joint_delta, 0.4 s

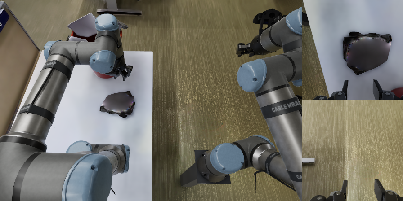R joints -73 -54 -112 -78 81 16, 377 -372 1197, 47 -1 -88, -2 -100 1, 44. L joints -91 -72 -114 -83 90 190, 358 164 1040, 0 0 -100, 20 98 0, 41. Camera -161 9 1763, 48 0 -88, 2 -100 1

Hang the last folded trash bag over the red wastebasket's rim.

R500500500500500500501 L551458433609500567501
